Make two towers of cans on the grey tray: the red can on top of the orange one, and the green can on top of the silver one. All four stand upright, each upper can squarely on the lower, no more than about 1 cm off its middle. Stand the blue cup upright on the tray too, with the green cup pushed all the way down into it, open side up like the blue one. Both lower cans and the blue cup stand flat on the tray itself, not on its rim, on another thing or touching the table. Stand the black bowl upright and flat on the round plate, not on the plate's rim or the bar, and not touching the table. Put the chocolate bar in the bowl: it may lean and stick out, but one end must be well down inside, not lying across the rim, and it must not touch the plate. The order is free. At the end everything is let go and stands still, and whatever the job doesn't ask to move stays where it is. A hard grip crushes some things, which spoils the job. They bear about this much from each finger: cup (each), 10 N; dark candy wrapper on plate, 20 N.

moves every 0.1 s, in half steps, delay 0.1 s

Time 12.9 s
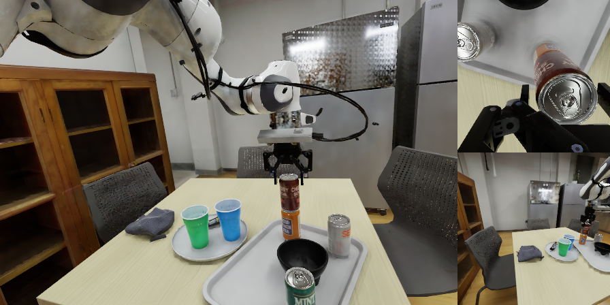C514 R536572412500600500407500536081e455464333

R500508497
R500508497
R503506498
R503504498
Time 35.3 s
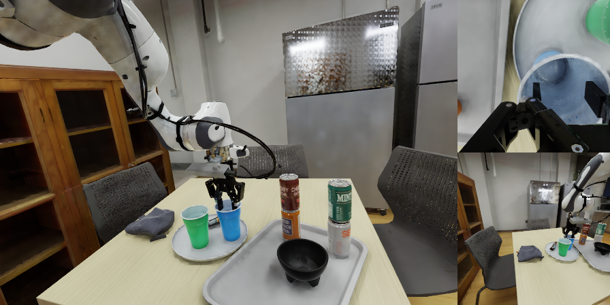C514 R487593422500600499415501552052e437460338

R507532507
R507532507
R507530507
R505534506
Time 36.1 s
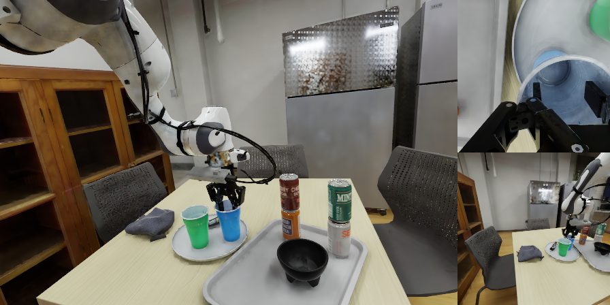C514 R487596422501600500415501553051e438461339

R500500500
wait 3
R500482500
R500462500
R501432464
R503406426
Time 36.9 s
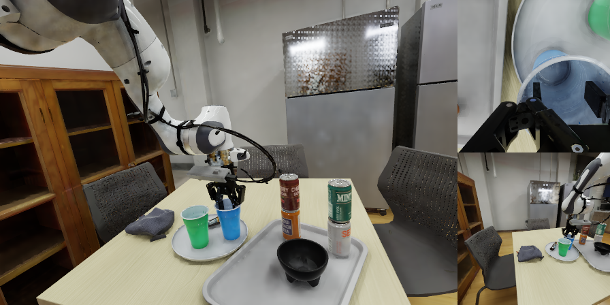C514 R487594422501600501415500553051e438460338

R505412368
R504428322
R500454292496496501500
R500474282499494498500
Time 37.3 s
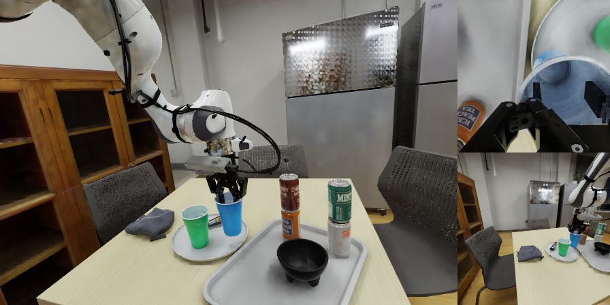C514 R490584405500600500417500555051e436449326

R498490294500494497500
R498498306500492497500
R496510345500492497500
R498520378502492496500
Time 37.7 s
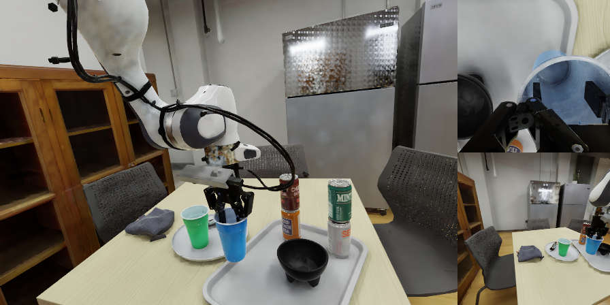C514 R490584379499600499417500556051e435441314

R499532427502492496500
R501540460502492496500
R504540485502492496500
R506540498500494497500
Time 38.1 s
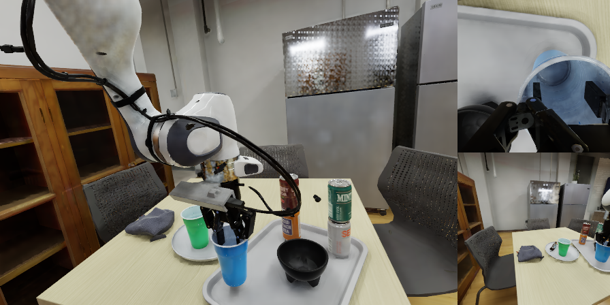C514 R489589367500600500416500555051e435439310

R510538503
R511534505
R514528505
R515524507
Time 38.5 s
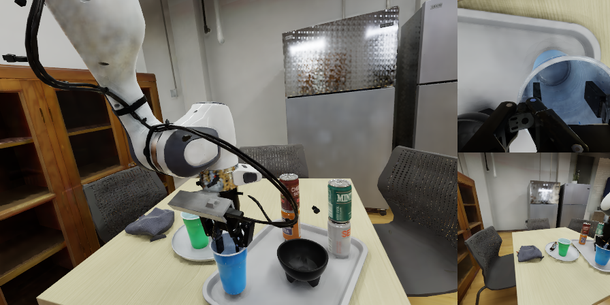C514 R488593366500600499416500554051e436440312

R515518507
R514512509
R514510509
R514508509
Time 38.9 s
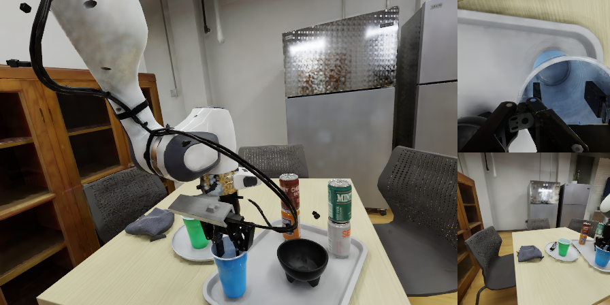C514 R488595366500600499416501554051e437441314

R514506509
R514506509
R513506508
R509506506
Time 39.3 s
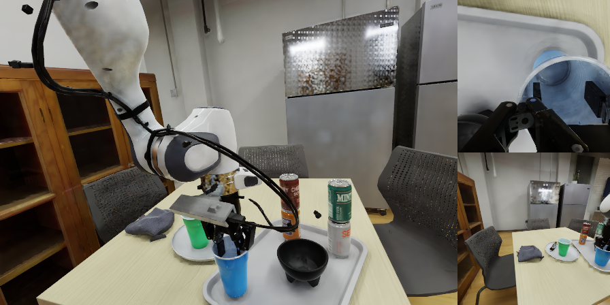C514 R489595367501600500415501553051e437441314

R505504504
hold
hold
hold
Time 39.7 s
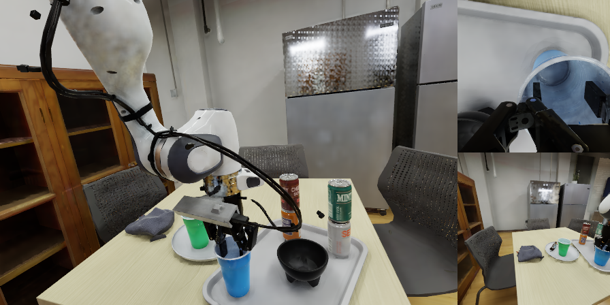C514 R490596367501600500415501553051e438442315

hold
hold
R499498498503500500485
R499498498503500500485
R499498498500500500487
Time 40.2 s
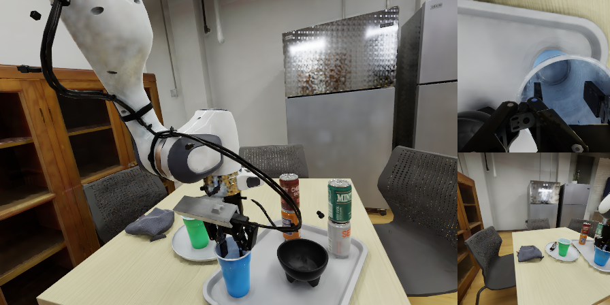C514 R490596367501600500415501553045e438442315

R498498497
R498498497
R500500500
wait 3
R500478500
R500456500
R493408510
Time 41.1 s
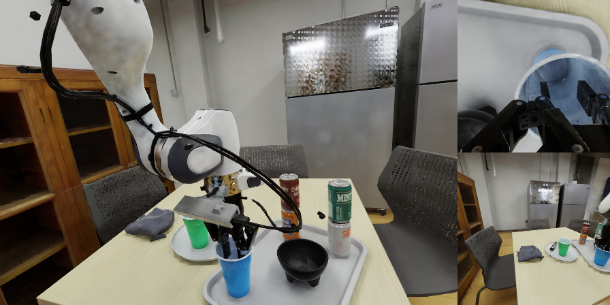C514 R491595368501600500415501552036e438442314

R482366520
R453364564
R424380600
R402422631
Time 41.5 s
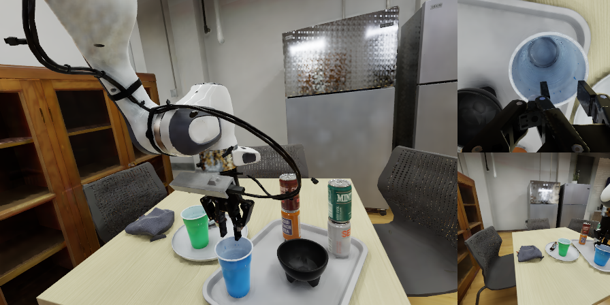C514 R488581374501600501414500552036e433438307

R393460645
R396492652494502502500
R402510655493504500500
R417534647493504500500
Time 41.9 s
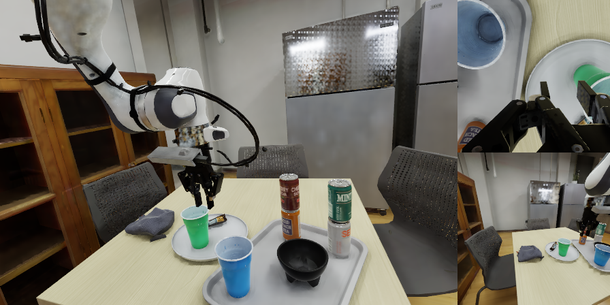C514 R469572398501600503414499551036e428438310

R428550639491506501500
R455564597492506503500
R479572560492506503500
R498556528494506502500
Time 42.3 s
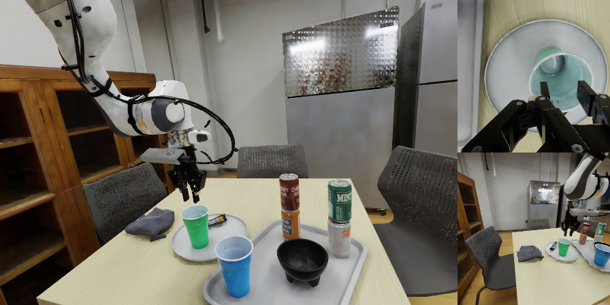C514 R460577413500600502414499550036e427443321

R506534515496506501500
R505514514498506501500
R504504512500506500500
R504500509500506500500
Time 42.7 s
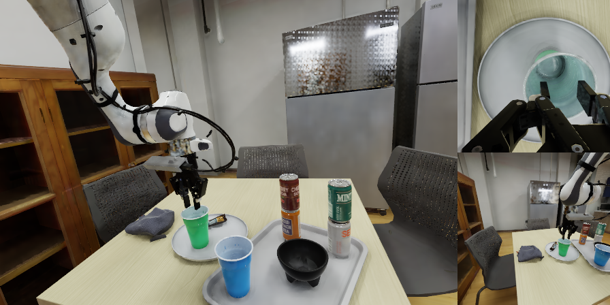C514 R460582415500600500414500551036e427446326

R502502506
R502504506
R502504503
R501504502
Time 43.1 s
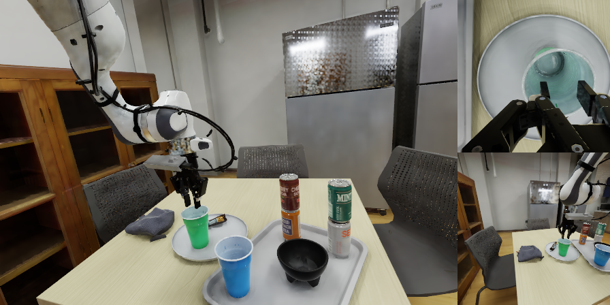C514 R460582416500600500415500552036e427446326

hold
hold
hold
R498498497
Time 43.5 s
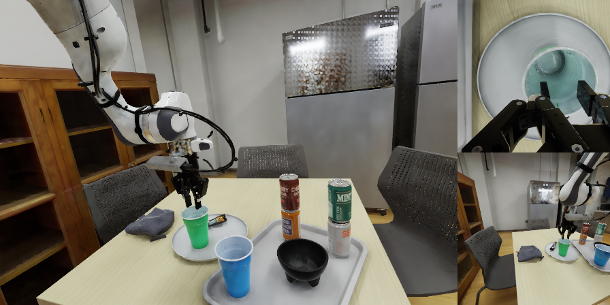C514 R460583416500600500415500553036e427447327

R498498497
R498498497
hold
hold
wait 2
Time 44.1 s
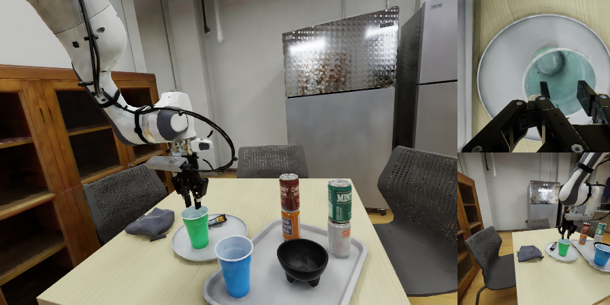C514 R460583416500600500415500553036e427447327

hold
R500502503
R501508504
R501512509
R501514509
R501520509
R501524509
R500526507
R501526509
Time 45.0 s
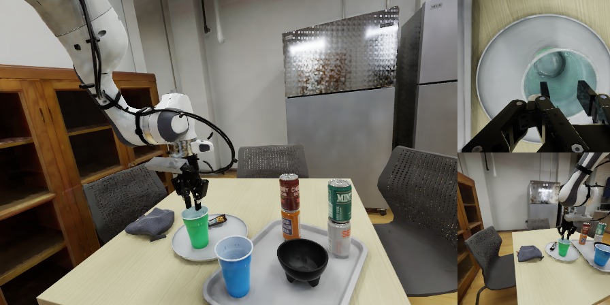C514 R460585416500600499415501553036e427448328

R501528509
R503526510
R502526513
R502528513
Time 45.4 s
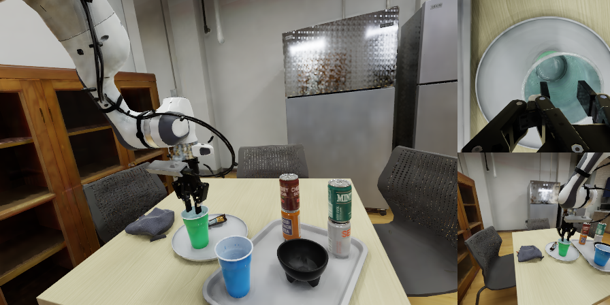C514 R460587415500600497415501553036e428449330

R502528513504498499500
R502528513506498498515
R502526513507498500515
R501526514507498500513
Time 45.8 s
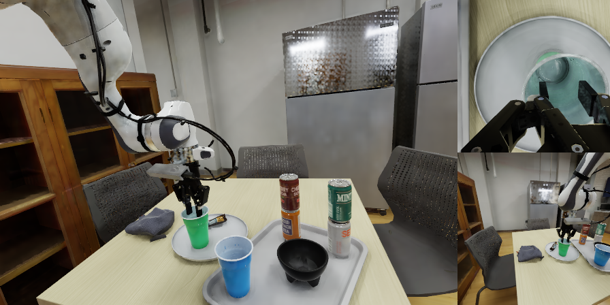C514 R460590415500600498416501554047e428450331

R499528513506498501500
R501528512504496499500
R501530512504496499500
R502530513504496499500
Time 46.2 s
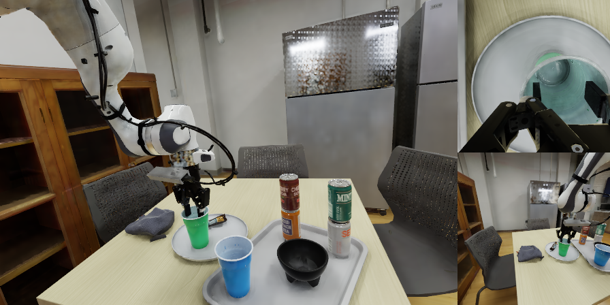C514 R460592415500600498416501554052e428451333

R502530513504496499500
R502528513506496501500
R502528513507496500500
R501530512506496501500
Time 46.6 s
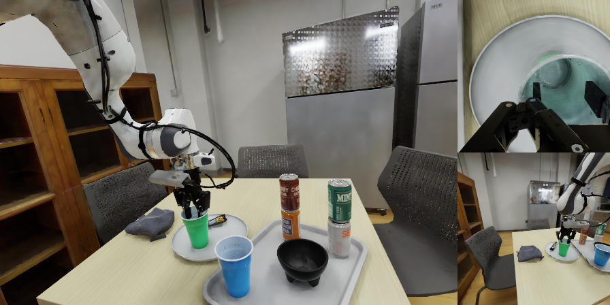C514 R460595416500600498416501554051e428453334

R503532510506496501500
R501534509506496501500
R502536506504496499500
R501540504503494500500
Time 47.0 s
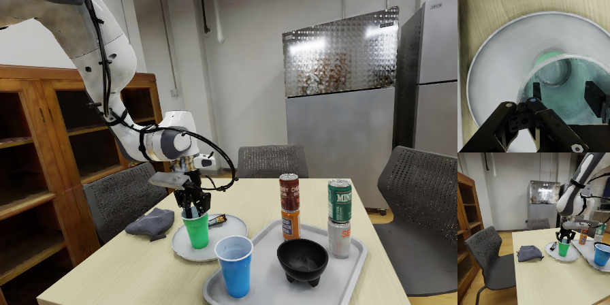C514 R460596416500600498416501555051e428453335

R500500500500500500500
R500500500
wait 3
R499480498
R499460498
R501410494
R505366489
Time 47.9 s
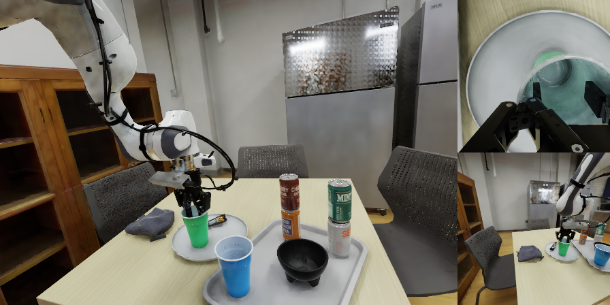C514 R460595417500600498416501555051e428452334

R515330469
R525312450
R544328414
R557350382
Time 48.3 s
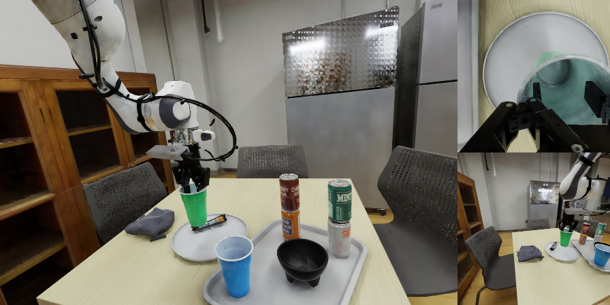C514 R463572416499600499417500555051e427444323

R571398349
R581436330
R586472319500494497500
R586492316500492497500
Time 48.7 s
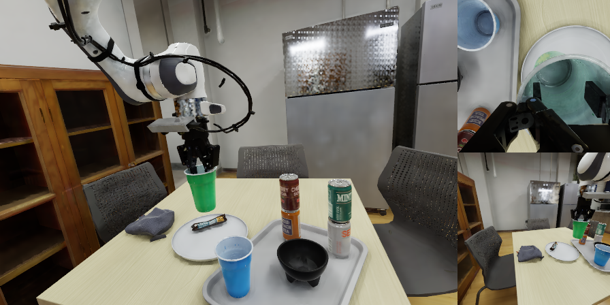C514 R477556395499600498418501558051e427435303

R575508332502492499500
R567516350503492498500
R548524393506490495500
R532530428505490494500
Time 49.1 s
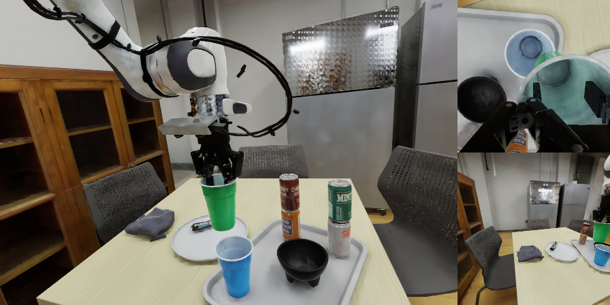C514 R487557374497600496419500558051e428433292

R515524462505490494500
R505514484505490494500
R504506495505492494500
R506500498505492494500
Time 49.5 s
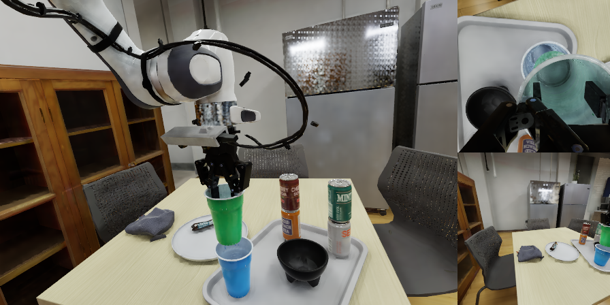C514 R489561367497600497418500557051e429432290

R506500498505492494500
R506498498505492494500
R504498495504494495500
R503498493502496496500
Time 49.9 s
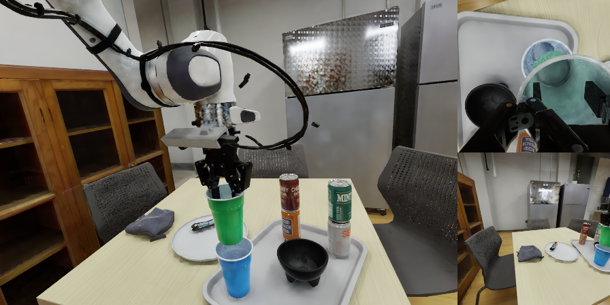C514 R490561368499600498417500556051e429432289

R502496496
hold
hold
hold
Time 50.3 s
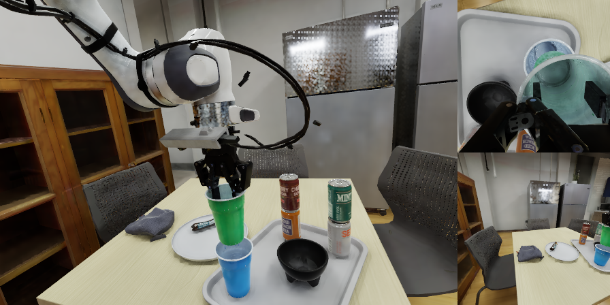C514 R490560367500600499416501555051e428432288

hold
hold
hold
hold
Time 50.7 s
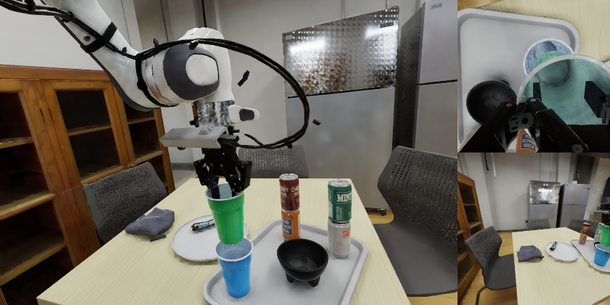C514 R490560367500600499416501554051e428432288

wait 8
R501522502
R504542505
R505582504
R504616505
R501630504
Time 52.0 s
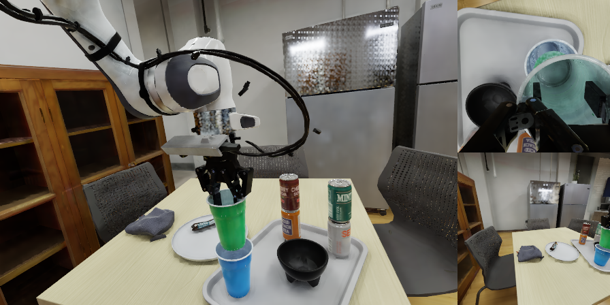C514 R491566367501600498416502555051e429433292

R502628503
R504606505
R504584505
R505562506
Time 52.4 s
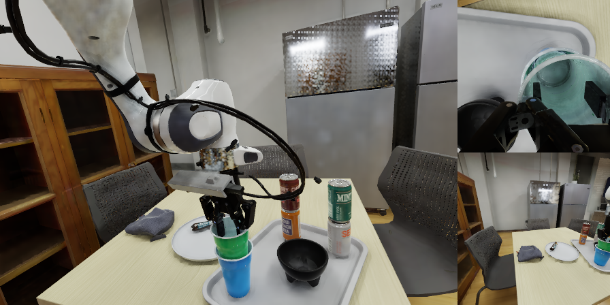C514 R490585366501600497416502555051e434437306

R506546508
R506532508
R509524509
R509518509
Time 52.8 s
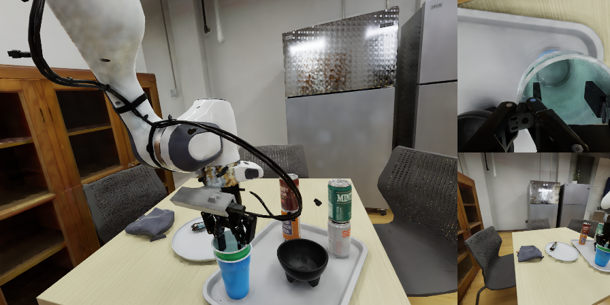C514 R490591366500600497416502555051e436440312

R507514510
R507510510
R507506510
R506504508
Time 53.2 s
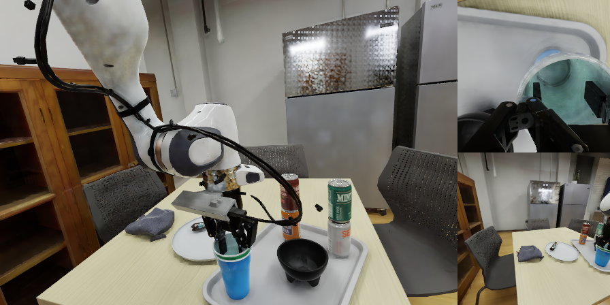C514 R490593366500600497416502555051e436441314

R506504508
R506504508
R505504506
R504504505
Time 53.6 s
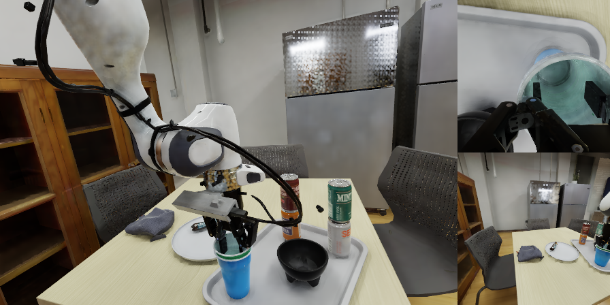C514 R491593367500600498416501555051e436441314

R502504503
R501504502
hold
R499504498
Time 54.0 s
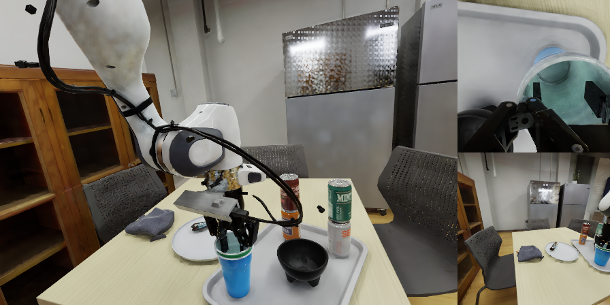C514 R491593367500600499416501555051e437441314

R499504498498500501485
R499504498498500501485
R499504498498500501487
hold
